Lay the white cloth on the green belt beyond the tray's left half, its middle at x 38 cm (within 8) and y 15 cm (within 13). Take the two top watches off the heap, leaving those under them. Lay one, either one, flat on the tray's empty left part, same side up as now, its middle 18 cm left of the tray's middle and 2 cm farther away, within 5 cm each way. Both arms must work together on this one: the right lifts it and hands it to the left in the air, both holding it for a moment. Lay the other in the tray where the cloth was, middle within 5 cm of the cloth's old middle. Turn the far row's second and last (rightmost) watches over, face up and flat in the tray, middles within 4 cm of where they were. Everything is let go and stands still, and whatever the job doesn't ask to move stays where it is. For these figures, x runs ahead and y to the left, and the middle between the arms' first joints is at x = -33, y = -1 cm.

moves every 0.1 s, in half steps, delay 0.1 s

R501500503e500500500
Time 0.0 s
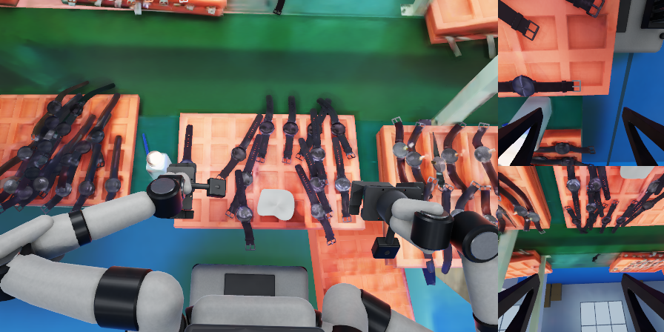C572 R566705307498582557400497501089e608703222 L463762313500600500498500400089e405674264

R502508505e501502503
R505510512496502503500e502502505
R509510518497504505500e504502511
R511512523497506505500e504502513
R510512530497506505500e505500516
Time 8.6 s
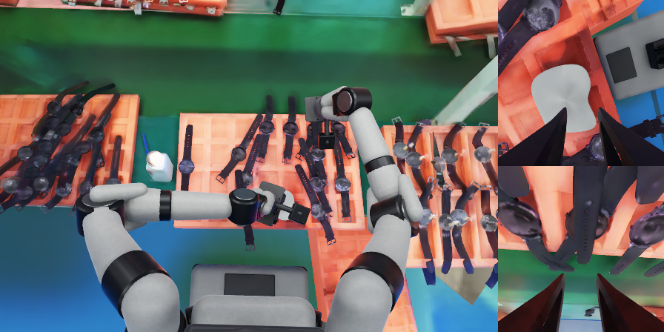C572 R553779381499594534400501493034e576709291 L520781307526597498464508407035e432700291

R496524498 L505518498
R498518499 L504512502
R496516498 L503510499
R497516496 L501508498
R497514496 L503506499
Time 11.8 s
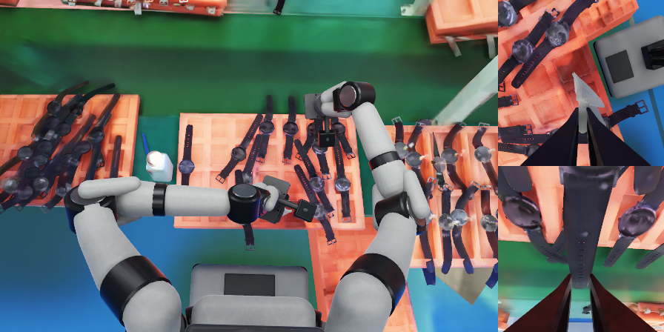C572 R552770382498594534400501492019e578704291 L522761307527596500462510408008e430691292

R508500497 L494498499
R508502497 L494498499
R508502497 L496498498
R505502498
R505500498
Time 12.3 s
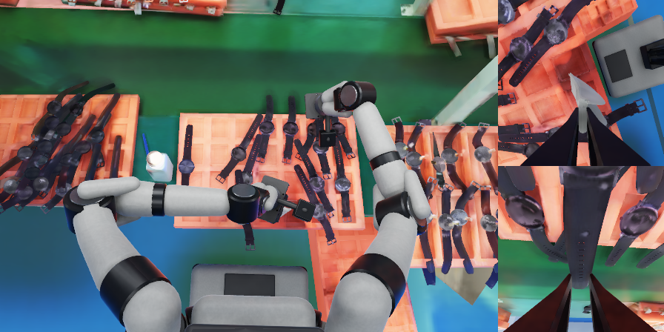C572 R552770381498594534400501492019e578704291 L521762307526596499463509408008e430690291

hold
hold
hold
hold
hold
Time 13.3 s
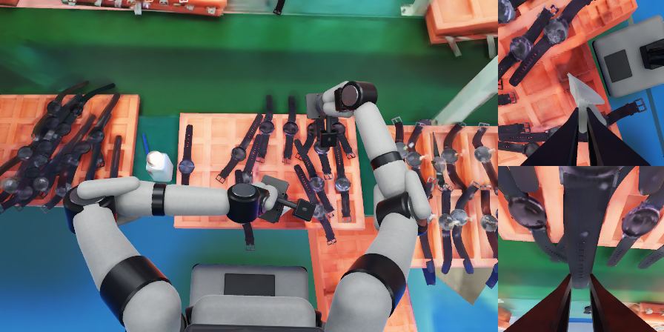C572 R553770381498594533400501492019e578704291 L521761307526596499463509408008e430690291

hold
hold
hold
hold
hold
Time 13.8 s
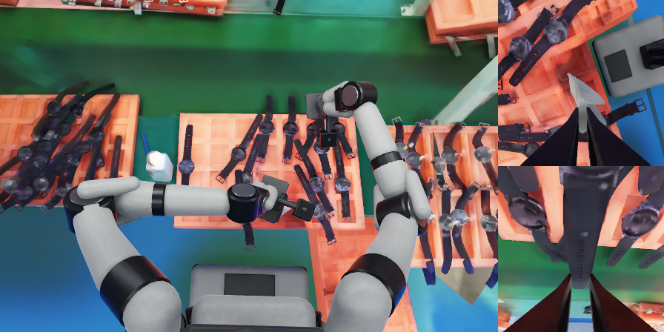C572 R553770381498594533400501492019e578704291 L521761307526596499463509408008e430690291

hold
hold
hold
hold
hold
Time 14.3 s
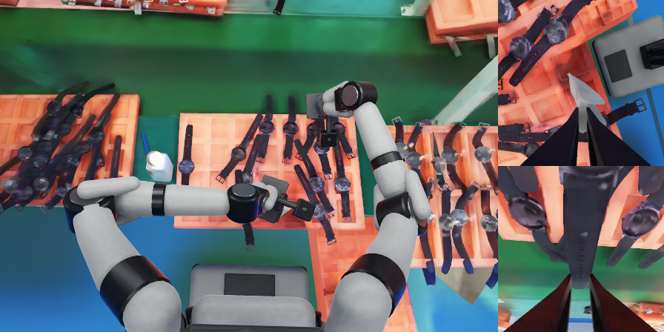C572 R553770381498594533400501492019e578704291 L521761307526596499463509408008e430690291

hold
hold
hold
hold
hold
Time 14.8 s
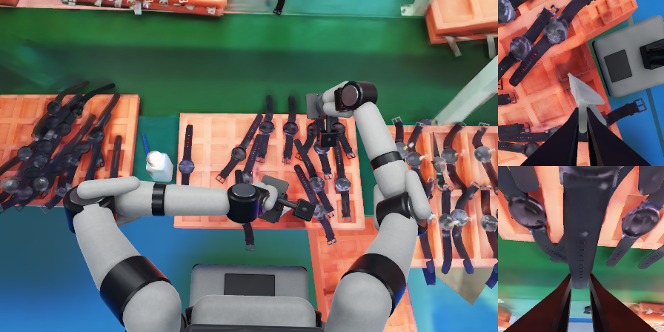C572 R553770381498594533400501492019e578704291 L521761307526596499463509408008e430690291

hold
hold
hold
hold
hold
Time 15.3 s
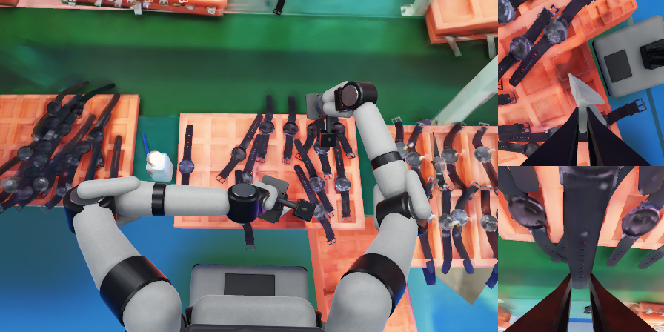C572 R553770381498594533400501492019e578704291 L521761307526596499463509408008e430690291

hold
hold
R497500492 L482498513503498499500
R496500485 L464498527504498500500
R498502477 L449496539507496499500
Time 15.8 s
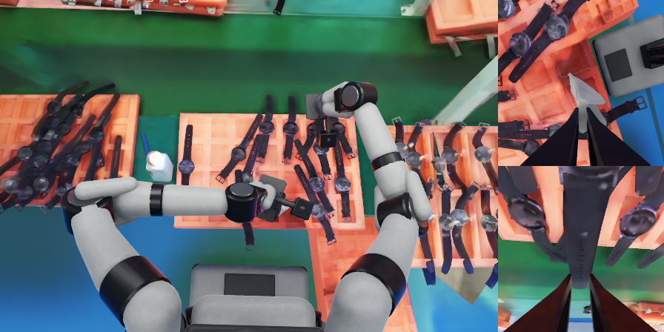C572 R552769380498594534400500492019e580704290 L517762309526597500465509407008e427689290

R501502471 L445492546512496499500
R502502470 L441490551513496500500
R502506479 L463492533509498500500
R502506479 L464492536510498498500
R497502474 L454492542510498498500e477466475
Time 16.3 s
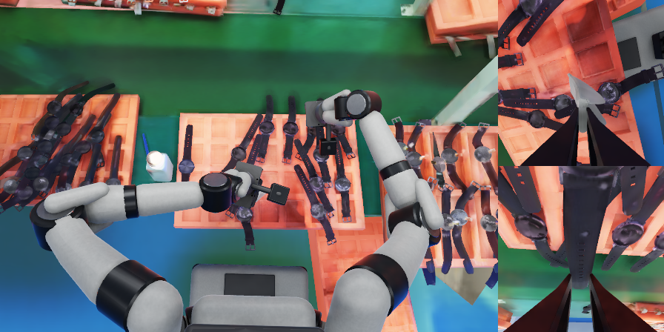C572 R552769374498594534400501492019e585705285 L506761318526596506468515407008e419683283

R496502469 L438492552512494499500e473462469
R502504479 L456494538511494501500
R502506479 L464498536509496500500
R498502472 L461498547510498498500
R495502466 L450496560513496497500
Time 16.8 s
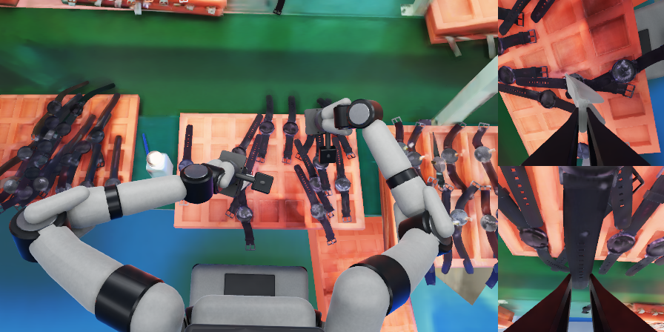C572 R550768368498594534400501492019e590705281 L496759327527595513470521407008e415678279

R494506468 L456502570513494500500
R490506470 L476508571512496499500
R486506470500502500500 L487508574512496499500
R492504480 L502504546508500497500
R488508483500504500500 L503504544508500497500
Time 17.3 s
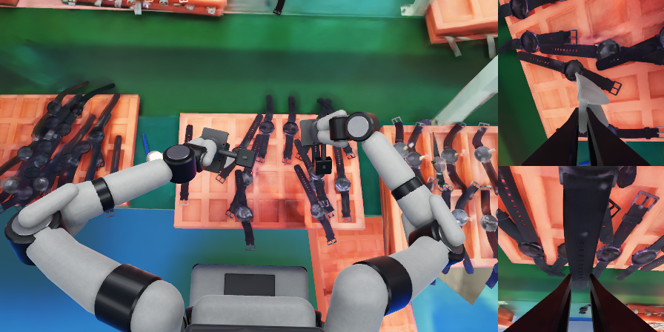C572 R548768361498594534400501492019e594705277 L486760344525594523476529407008e414679279

R478508482 L497508559510498498500
R465510476499504502500 L495506578512498499500
R478508482 L500504549508500497500
R479508483 L504506547508500497500
R476508481501504498500 L497510559509498500500
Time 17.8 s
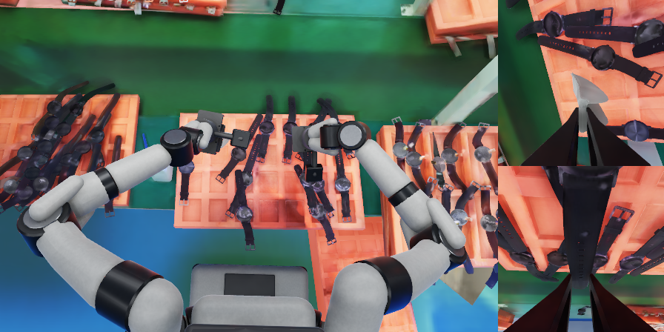C572 R543769357499594535400501495019e595706275 L484761357525592529479534409008e417683282

R465510476500506500500 L497508577512498499500
R475508483 L501504547507500499500
R478506487 L504506545505500498500
R470506483500504500500 L499510560508500497500
R461508476 L498508575510498498500
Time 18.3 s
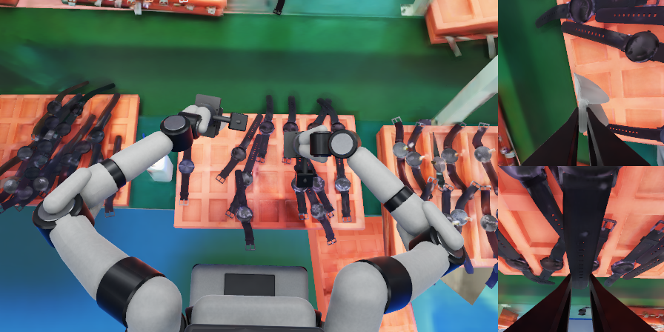C572 R537770353502594535400502499019e594707274 L482762374524590537482542411008e421687287

R473510482 L500510545507500499500
R471506486499504502500 L508512542505502498500
R466504483499506502500 L504516558507500499500
R454506475 L500516572509498500500
R467506481 L506514541
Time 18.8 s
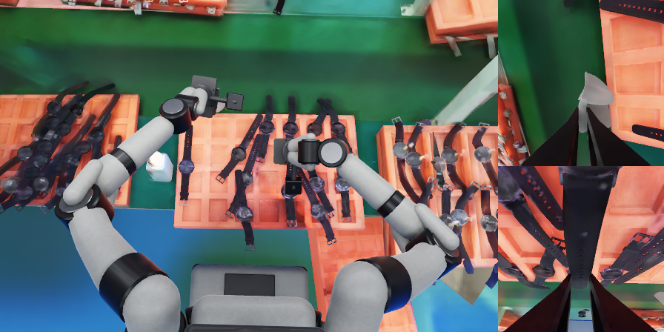C572 R530772348502594534400502502019e594710274 L478764390522587544485547413008e429693292

R471506486499504502500 L513518540505502498500
R468506484 L505522556507500499500
R458508477501504503500 L506524568507498499500
R470506485 L512520542
R481512493 L521522539504502497500
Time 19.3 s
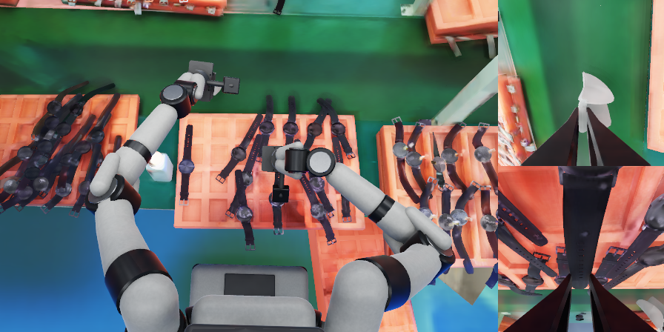C572 R523773344502594533400501504019e592713274 L475769403520586548488550414008e441698298

R485518495 L513526554507502499500
R482522491 L512528551
R487530494 L525546508497502496500
R495534502 L537566471490504497500
R496534503 L527574451487506500500
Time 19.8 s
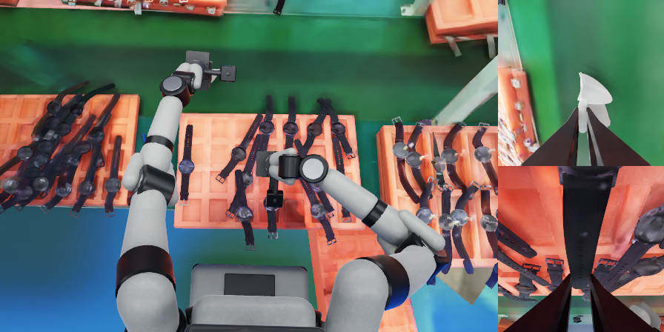C572 R521778343503594535400501504019e590716273 L476776411522584550491552415008e454701303

R494532499 L508566448486504502500
R493518501 L496550462490500502500
R493512501 L479532479496498503500
R495510502 L492528480497500501500
R493508501502502501516 L502518487497500501524
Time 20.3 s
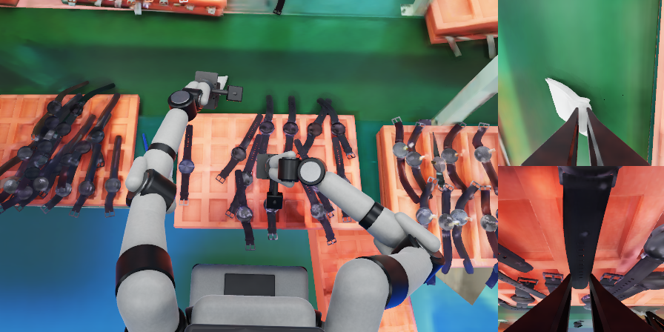C572 R521782343503594534400501505019e589718272 L478787401523588541488544411008e454704302

R493506501500502500516 L501506498500500500524
R493502501500500500512 L503502499502502501517
R495502502 L505502498
L504500500
hold
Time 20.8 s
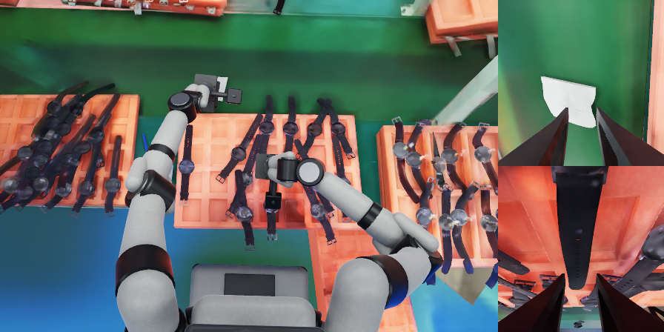C572 R520783343503594534400501505033e589719273 L478788401522589541489544411031e453704301

hold
R499490502 L503488495
R501480503 L501474489
R504460509 L493446483
R504444515 L487418482503500499500
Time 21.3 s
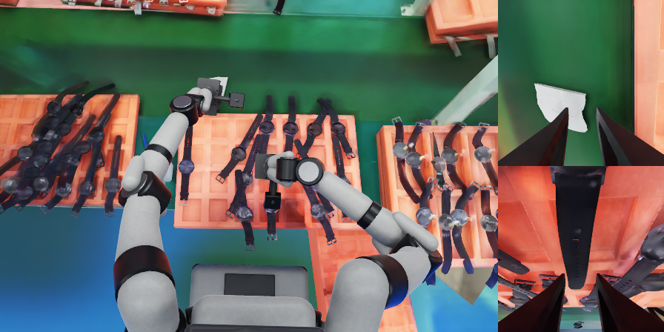C572 R520781342502594533400501505033e589718274 L480785397523589539488543411031e447701299

R515452537504500500500 L487418473504504493515
R524462559507500499500 L486430466506506487515
R521474553 L484450465505506489509
R512476555 L486456462502508487500
R509474563504498504500 L497450456503512481500
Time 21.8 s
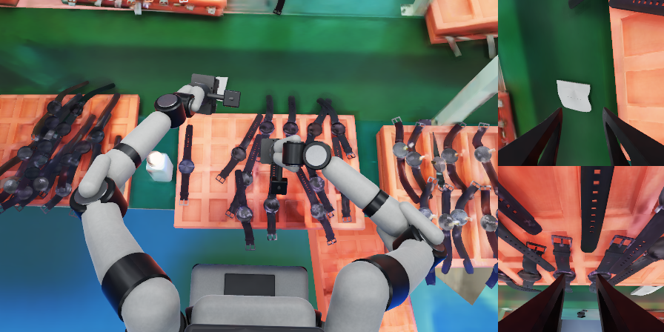C572 R524774353504593535400502505033e588713278 L479769389534585541487547413045e430691293

R515474568505498503500 L501446458505512480500
R516480566506498501500 L499444457506512483500
R517486569506498501500 L502446452505514480500
R516488566506498501500 L503448454505512480500
R515494568506498501500 L497448456504510482500
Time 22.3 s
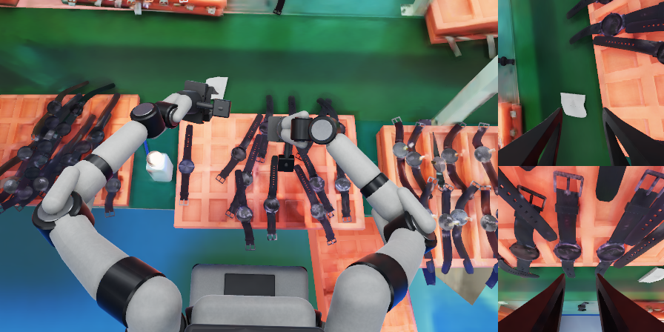C572 R530771369503592539400502504033e583711284 L481755378553575540486554417045e419685284

R512500569506498501500 L502448452503512481500
R513502563 L504450457504512482500
R504498538 L499470475504508488500
R502494532504498502505 L500476478503506490500
R505498534504498502505 L505474476501506489500
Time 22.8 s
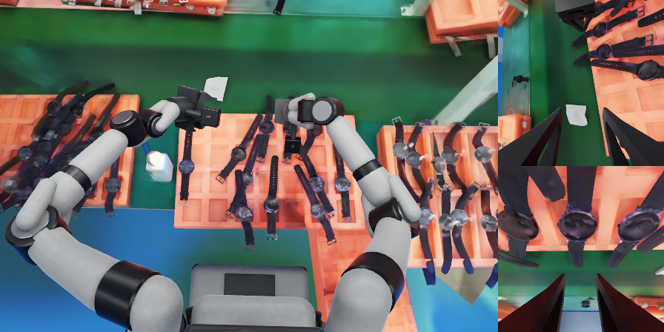C572 R533773381503591541400501503035e575709290 L481745369565566537486558420045e412680278

R509498536 L503474477503506490500
R504496527 L501480480502506492500
R500494522 L504484484501504494500
R499494520504498502500 L504486487500504496500
R503492517 L504488488500504496500
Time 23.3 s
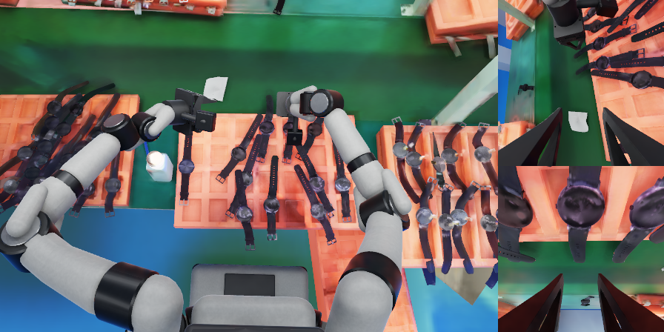C572 R535774387503591542400501503037e571708293 L482740365570562535487560421045e410678275

R502494514 L502490487
R504494515 L503490490500502496500
R502494514 L505490489501504494500
R502494514 L503490490501504494500
R499492511 L501492494
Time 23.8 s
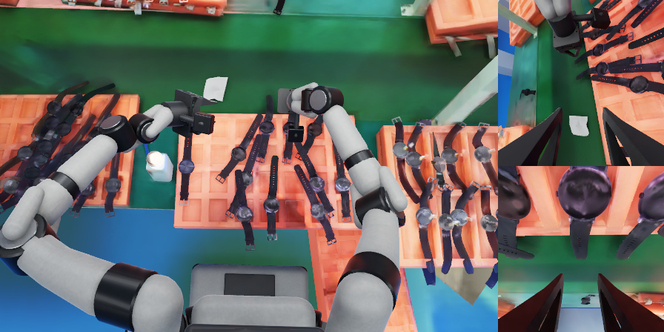C572 R536774389503590543400501503037e569707294 L482738363573559533487561422045e410678274

R499492506 L501494498
R498492504 L503496499
R501494503 L505498498
R501494503 L504498497
R501494503 L504498497
R501494503 L504498497
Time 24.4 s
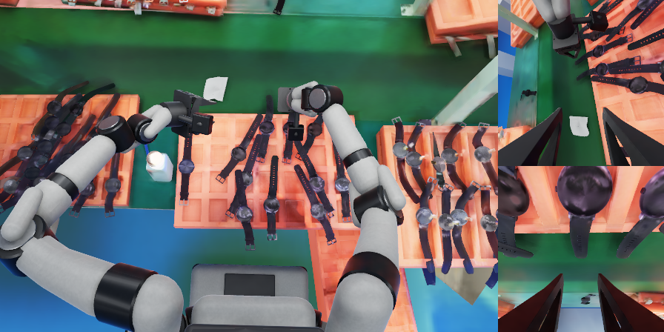C572 R536774390502590543400501503037e568707295 L482738363574559533487561422045e409677273

R501496503
hold
hold
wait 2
R502510501
R502520501
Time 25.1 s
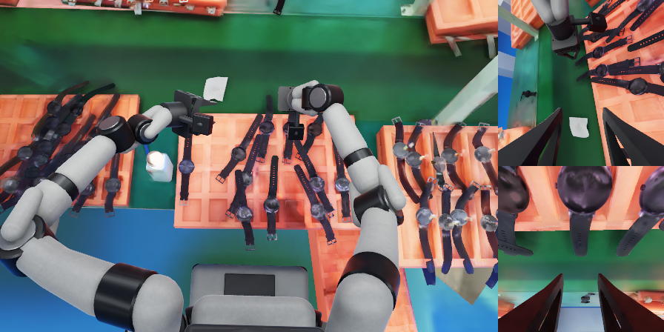C572 R536774390502590543400501503037e567707295 L482738362574559533487561422045e409677273

R500542500
R497556501
R495558497
R494548495
R492530498
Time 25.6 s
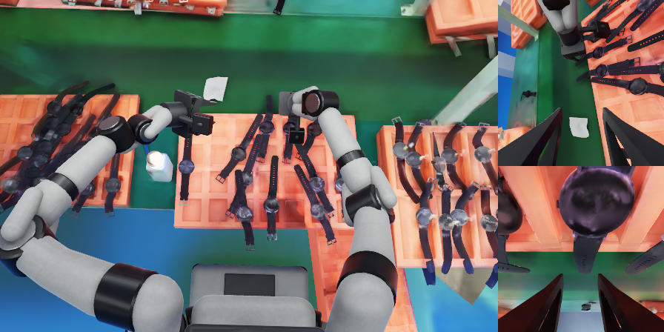C572 R537784391503590543400502502037e564708296 L482738362574559533487561422045e409677273

R494524499
R494518499
R496516498
R496512498502502501494
R496508498502502501494
